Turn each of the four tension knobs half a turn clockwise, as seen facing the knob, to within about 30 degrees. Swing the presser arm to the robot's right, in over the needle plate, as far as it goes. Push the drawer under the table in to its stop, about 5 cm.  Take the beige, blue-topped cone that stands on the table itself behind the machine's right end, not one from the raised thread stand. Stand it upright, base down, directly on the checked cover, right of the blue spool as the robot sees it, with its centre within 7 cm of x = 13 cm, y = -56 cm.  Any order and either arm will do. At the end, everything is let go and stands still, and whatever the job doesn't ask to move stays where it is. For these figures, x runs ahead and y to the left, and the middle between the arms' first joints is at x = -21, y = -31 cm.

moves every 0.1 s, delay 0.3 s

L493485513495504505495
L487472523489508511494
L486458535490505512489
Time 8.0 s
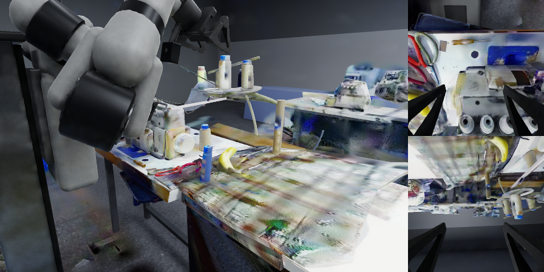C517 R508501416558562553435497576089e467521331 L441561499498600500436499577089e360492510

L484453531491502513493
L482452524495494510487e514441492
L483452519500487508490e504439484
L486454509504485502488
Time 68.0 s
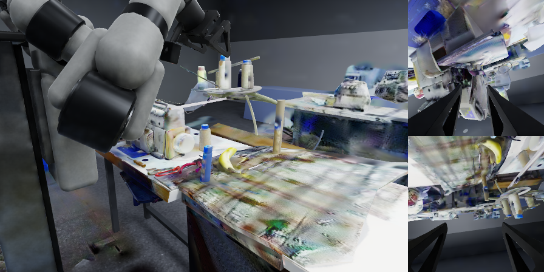C517 R508503417549567556437482576081e467522330 L406563544574557535478471593039e345466487

R498520511504502520490
R498522513504502519494
R498528514504502520484
R498530514504502520487
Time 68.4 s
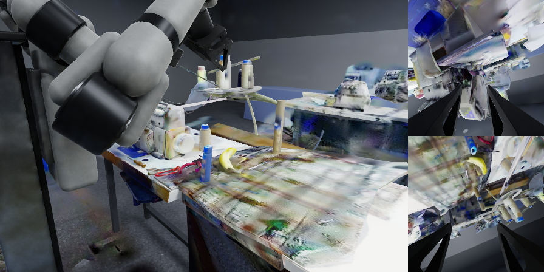C517 R507510422530574561446461575068e467522330 L406563544574557535478471593039e345466487

R497534514503503518487
R496534514503503517494
R496524509502501512500
R496524509502501511487
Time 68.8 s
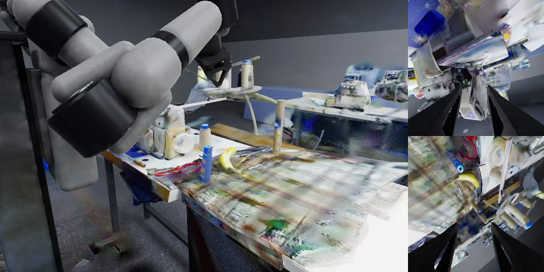C517 R507522427512575565463443573048e466523329 L406563544574557535478471593039e345466487

R496529511504502513487e498511502
R495530509502502512494e497513502
R496524508504503511488
R497524511506503512488
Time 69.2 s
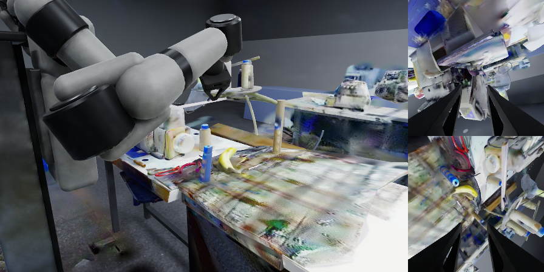C517 R505534431498574567476434572031e465525328 L406563544574557535478471593039e345466487

R495528508504502512494
R493528506504502512494
R492531507505502513494e494514502
R493529504503502512500e494516504
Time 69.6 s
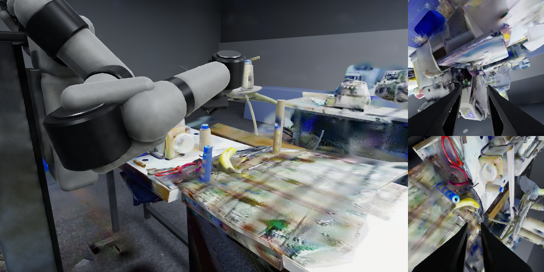C517 R502545435488569572490427568019e464529329 L406563544574557535478471593039e345466487

R493522504505503511487
R492523504506503512487
R491524502504502511500
R488524499504502511500e487515503
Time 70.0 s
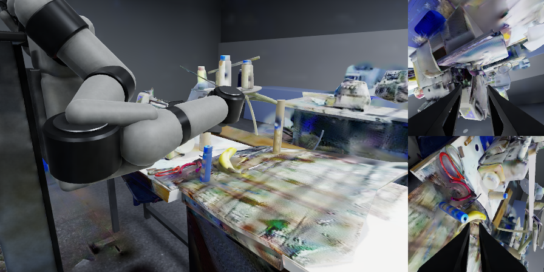C517 R499556438479561576504423563002e462532329 L406563544574557535478471593039e345466487

R484526499506502514500e483520505
R489520499505503511500
R490518497504503510500
R483522497506503513500
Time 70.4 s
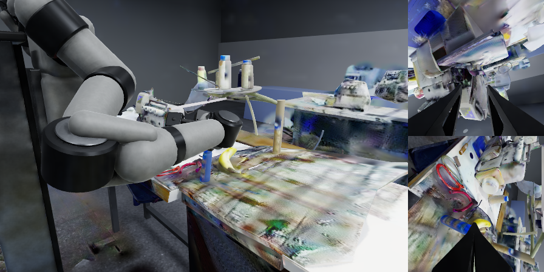C517 R492567438469551581521421558000e459536330 L406563544574557535478471593039e345466487

R485520496504503511500e481515504
R483519495503504511500e475516505
R480521495505504514500
R482519495504503512500
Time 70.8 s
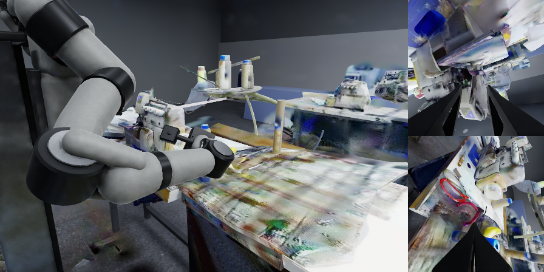C517 R487576437466540585537423552000e453541331 L406563544574557535478471593039e345466487

R482519494503504511500
R479519495504505512500e475511505
R480517496504504511500e477511506
R478519496503504512500
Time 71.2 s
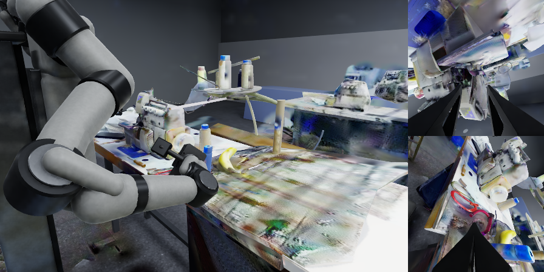C517 R480582435464531588550427546000e445545332 L406563544574557535478471593039e345466487

R475520497503505513500
R479517497503505511500
R478518498503505511500
R476520500503506512500
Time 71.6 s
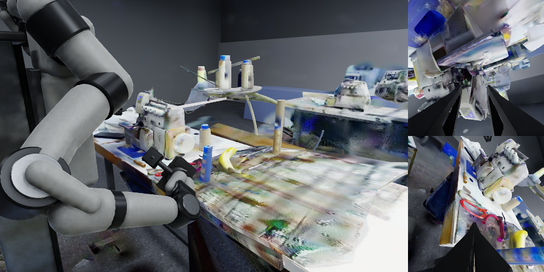C517 R471590434465520592565435539000e437548334 L406563544574557535478471593039e345466487

R478517501503506511500
R478518501502506511500
R475520503502507512500
R476518503502506511500
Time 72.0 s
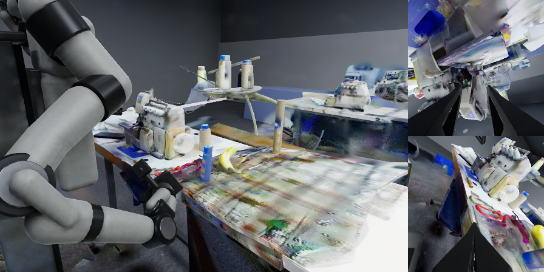C517 R461598434470511595578446531000e430550336 L406563544574557535478471593039e345466487

R477519505501506512500e491504506
R477520508501507512500e494505508
R479519507501506510500
R484517508500506509500
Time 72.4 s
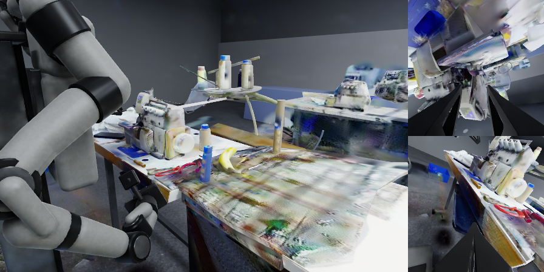C517 R451605435477505597588459523000e423552340 L406563544574557535478471593039e345466487

R487514510501506508500
R487512510501505507500e504505507
R492509506501504505500e511503502
R495508504500502503500
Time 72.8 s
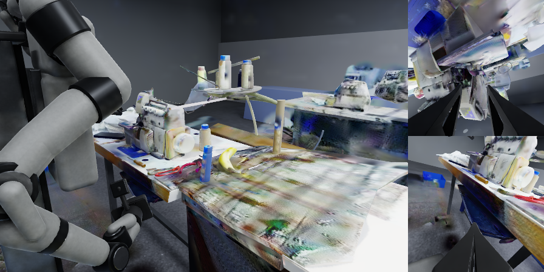C517 R443613438484502599595473516000e421554343 L406563544574557535478471593039e345466487

R497509503499502503500
R494507505499502503500e509502502
R495504505500502503500e513502500
R498506502
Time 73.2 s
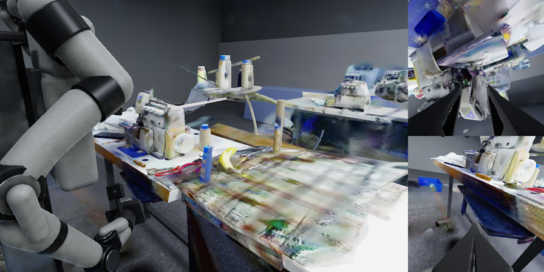C517 R440617440488501599597479512000e422556345 L406563544574557535478471593039e345466487

R500508500499501501500
R497505503500501502500
R497503504500502502500e514502501
R498501504e519501499
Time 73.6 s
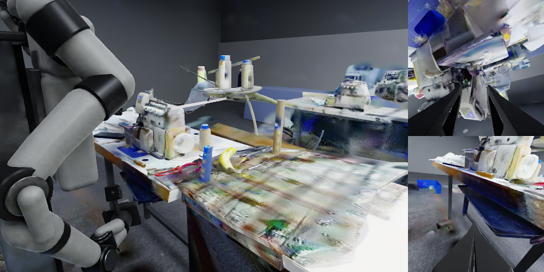C517 R437619441490501599598482510000e425557346 L406563544574557535478471593039e345466487

R502503500
R505504497
R502502499
R501502499
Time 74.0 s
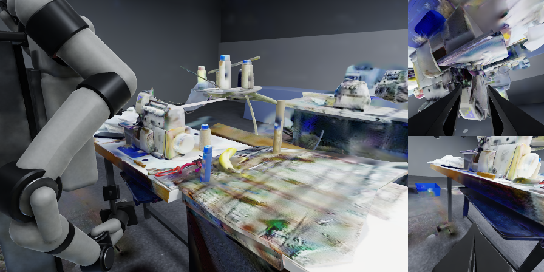C517 R436619443492499600598484508000e427557346 L406563544574557535478471593039e345466487

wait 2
R506501505501503501500
R513501510502505501500
R517498515503507501500
R518496517503507501500e509506511
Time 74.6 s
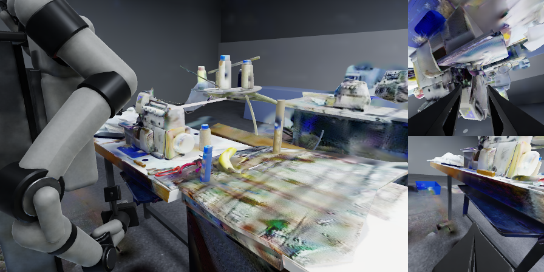C517 R437620443492500600598484508000e429558347 L406563544574557535478471593039e345466487

R516497515503507501500e511506511
R516499514503506501500
R517498513503506501500
R515496513503505501500
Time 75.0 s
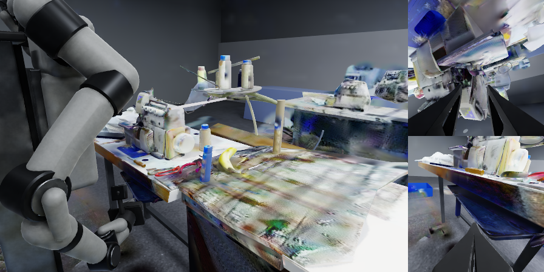C517 R442620448501497600599486498000e430560351 L406563544574557535478471593039e345466487

R512496509503504500500
R511495508503504500500
R510495508503504500500e505503507
R509495507503503500500e506503506
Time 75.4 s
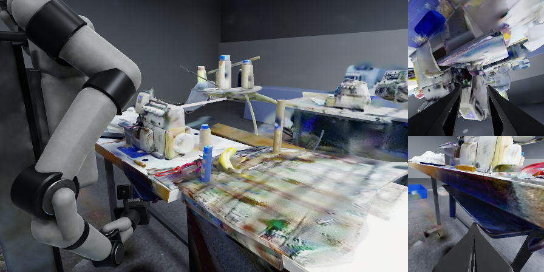C517 R446621451507497600599487493000e431561354 L406563544574557535478471593039e345466487

R511494508503503499500
R508495507503503500500
R508495507503503500500
R507495506503502499500
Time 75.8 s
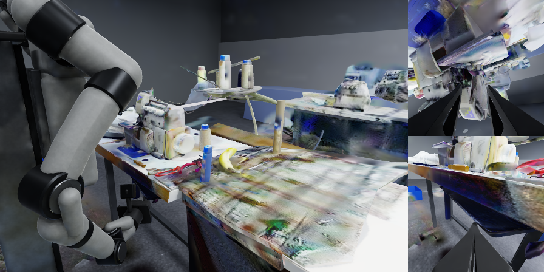C517 R449621453510496599599488489000e432562356 L406563544574557535478471593039e345466487

R506495504
R505494503
R504495502
R504495502
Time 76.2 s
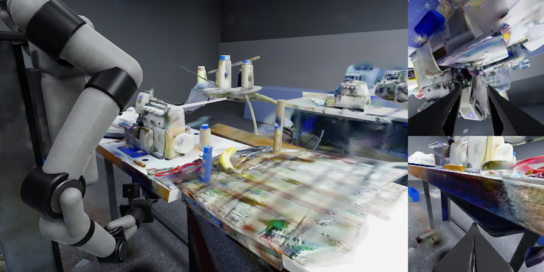C517 R450621455513494599598488487000e432563358 L406563544574557535478471593039e345466487

R504495501
R503496502
R503496502
R502496501
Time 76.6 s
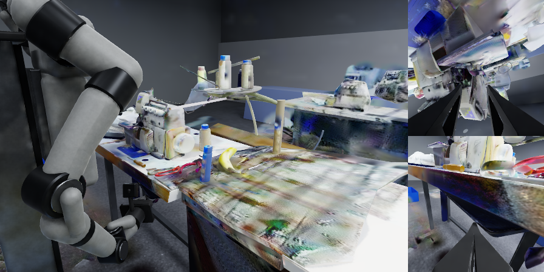C517 R450621455513494599598488487000e432563358 L406563544574557535478471593039e345466487

R501497501
R501498501
hold
hold
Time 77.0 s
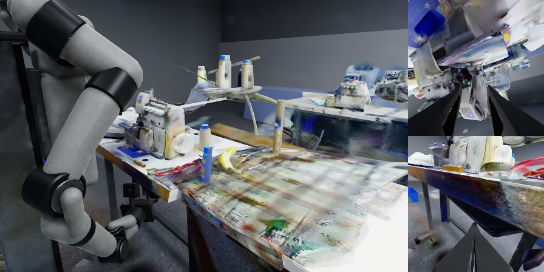C517 R451621455513493599598488486000e432563358 L406563544574557535478471593039e345466487

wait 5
R492500490
R485500480
R485494470499497499500
R486496463495494497500
R487500466494494497500
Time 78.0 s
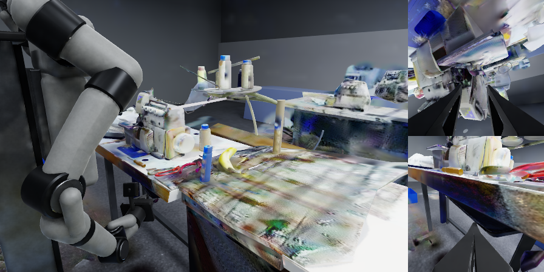C517 R451617454515489598598487484000e432562356 L406563544574557535478471593039e345466487

R500491469494491495500
R513477470494486491500
R526474471493484490500
R530477474493485491500
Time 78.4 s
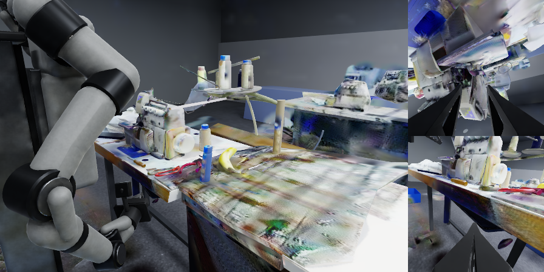C517 R449610443507489599598482491000e436555345 L406563544574557535478471593039e345466487

R532479478493486494500
R536481480493487495500
R535487485493489497515
R531492489492491499515
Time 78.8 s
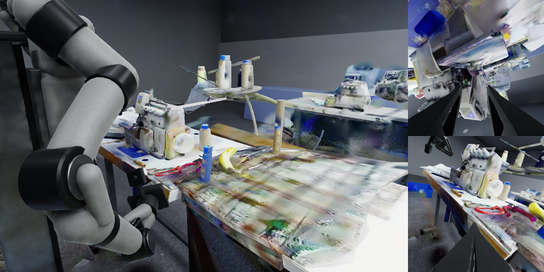C517 R463596434489492599595470509000e454543335 L406563544574557535478471593039e345466487

R529496490492493500513
R515502491494495500500
R519505494492496499516
R525505496490495501516
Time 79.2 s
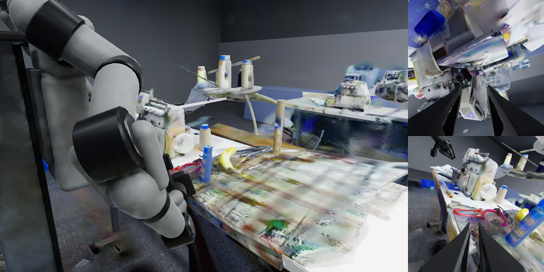C517 R478587431477496597593469521014e471532334 L406563544574557535478471593039e345466487

R535504496488495500509
R525505496491497498500
R521510497489496498516
R525515499486495500516
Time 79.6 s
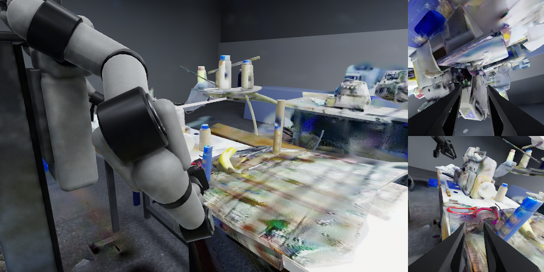C517 R488584431472502596592471528028e478526336 L406563544574557535478471593039e345466487

R537510502485496498509
R526505501490498498500
R522509502490497499516
R526515504487496499516
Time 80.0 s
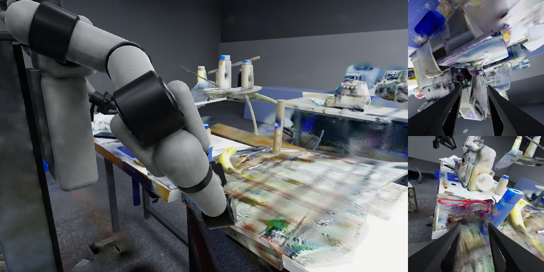C517 R499585433466515593589473537043e483522338 L406563544574557535478471593039e345466487

R534512508486497498510
R523506505491498499500
R521507507492498501516e499513506
R524513511490497503516e499522512
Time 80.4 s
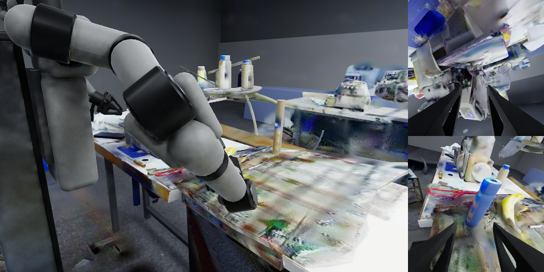C517 R509586436462527589586476544058e485522341 L406563544574557535478471593039e345466487

R529511516491497503509
R523506523496497506500
R517502529500497509500
R513502531501497511500
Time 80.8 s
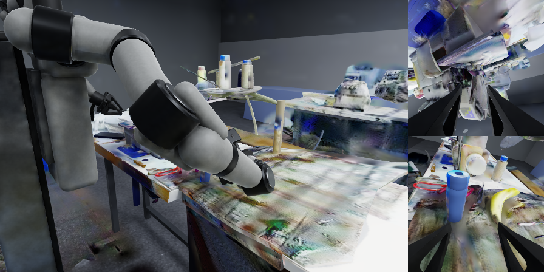C517 R519586442458533584584480550073e486528347 L406563544574557535478471593039e345466487

R506502532500499510500
R499501534500500509500
R495503533500499509500
R497508517498499507500
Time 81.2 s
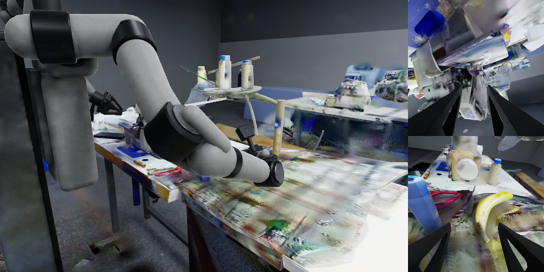C517 R525584455451526584584488553073e488536359 L406563544574557535478471593039e345466487

R495509516497500505500e497509513
R493510523496501505500e497509515
R491507531497501505500
R495507519497500503500
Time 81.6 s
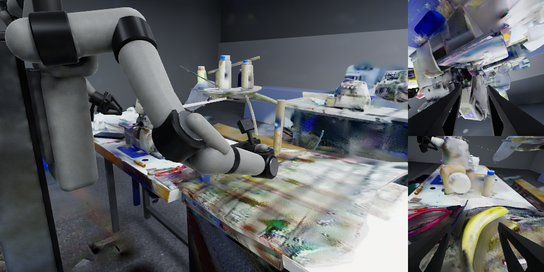C517 R524582467449519584584492553073e489540368 L406563544574557535478471593039e345466487

R496509517495501503500
R494512523494502503500
R490510531495502503500
R493508518496501502500
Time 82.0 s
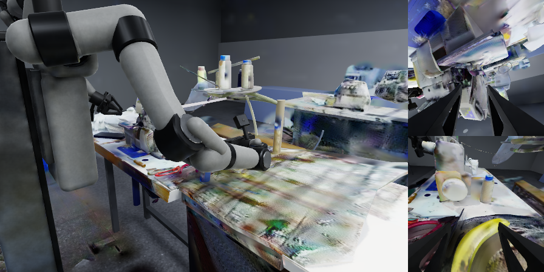C517 R522580478449518584585494553073e489542375 L406563544574557535478471593039e345466487

R495510517495501501500
R495513523493502501500
R490510532493502502500
R492508519495501502500
